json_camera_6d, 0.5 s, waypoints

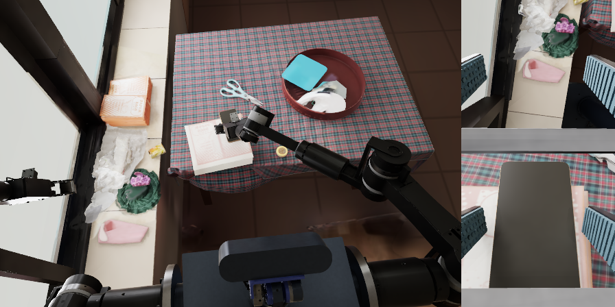R 4 -124 1329, -15 -21 96, 96 -25 10, 83. L -452 102 854, 0 13 99, 98 -18 3, 84. Camera 1212, -2 -44 -90
{"right": {"position": [0.004, -0.124, 1.329], "rotation": [-0.221, -0.944, -0.243, 0.963, -0.251, 0.099], "gripper": 0.083}, "left": {"position": [-0.452, 0.102, 0.854], "rotation": [-0.185, -0.975, 0.127, 0.983, -0.183, 0.027], "gripper": 0.084}}

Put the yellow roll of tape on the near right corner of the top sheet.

{"right": {"position": [0.001, -0.133, 1.309], "rotation": [-0.221, -0.944, -0.243, 0.963, -0.251, 0.099], "gripper": 0.084}, "left": {"position": [-0.452, 0.102, 0.854], "rotation": [-0.184, -0.975, 0.128, 0.983, -0.182, 0.027], "gripper": 0.084}}
